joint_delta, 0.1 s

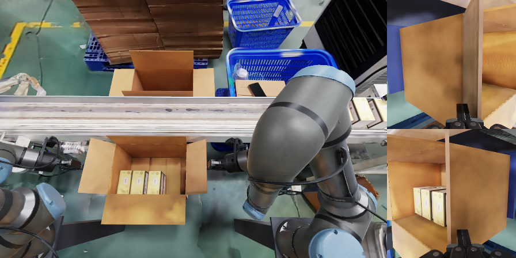R joints -40 -136 -150 55 119 60, 275 -158 -20, 1 72 -69, 0 -69 -72, 0. L joints -46 -97 -155 -55 60 54, 271 365 -15, 0 -72 -69, 0 -69 72, 0. Camera 99 -99 802, 40 0 -92, 1 -100 0

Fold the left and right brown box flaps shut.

R572658521299433543499 L384628487492476356499
